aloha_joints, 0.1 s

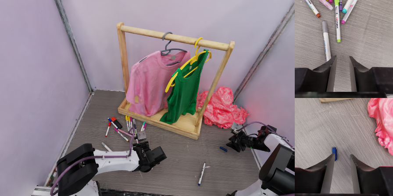R joints -34 97 61 -44 -50 -91, 327 -391 81, 51 58 -64, 83 -53 18, 32. L joints -61 89 47 -30 -48 -71, 233 103 60, 73 19 -65, 29 -96 4, 28. Camera -104 59 864, 68 4 -73, 7 -100 1
[-1.065, 1.559, 0.816, -0.527, -0.834, -1.234, 0.31, -0.596, 1.692, 1.059, -0.771, -0.868, -1.585, 0.35]

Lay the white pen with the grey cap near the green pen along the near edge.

[-1.042, 1.532, 0.757, -0.509, -0.869, -1.294, 0.31, -0.596, 1.692, 1.059, -0.771, -0.868, -1.585, 0.36]
